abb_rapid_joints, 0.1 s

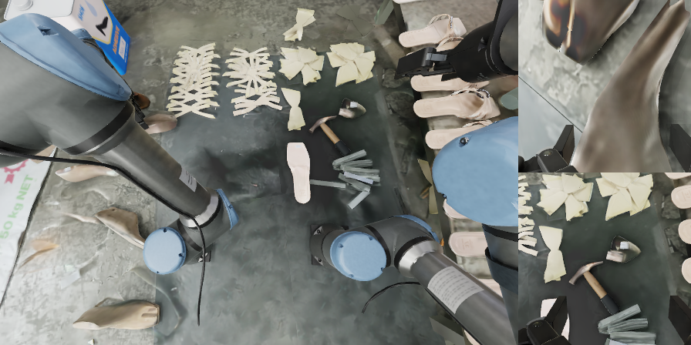R joints -73 -55 -113 -76 82 16, 379 -317 410, 46 -2 -89, -4 -100 0, 88. L joints -51 -120 -96 -82 97 -87, 455 483 36, -42 -19 -89, 73 50 -46, 83. Camera 88 -3 751, 23 2 -97, 2 -100 -2
T_ROB_R: MoveAbsJ [-73.4,-54.9,-113.2,-75.6,81.6,15.6], vmax, fine, tool0;
T_ROB_R: g_MoveTo 87.6;
T_ROB_L: MoveAbsJ [-51.1,-119.6,-95.7,-81.8,96.7,-86.8], vmax, fine, tool0;
T_ROB_L: g_MoveTo 82.7;

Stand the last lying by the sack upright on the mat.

T_ROB_L: MoveAbsJ [-51.1,-119.5,-95.9,-81.8,96.6,-86.8], vmax, fine, tool0;
T_ROB_L: g_MoveTo 42.1;
